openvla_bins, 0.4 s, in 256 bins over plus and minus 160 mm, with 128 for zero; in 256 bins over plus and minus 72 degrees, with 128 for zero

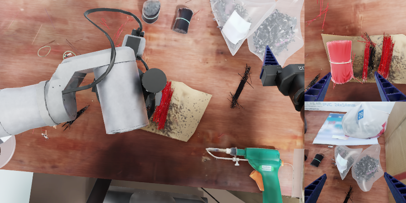R 279 -104 663, -5 -75 66, 100 -4 4, 103. L -53 -23 785, 0 -6 100, 98 21 1, 79. Camera 867, 3 -10 -99

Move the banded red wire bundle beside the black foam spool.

128 128 128 128 128 128 255 111 124 129 129 128 125 197
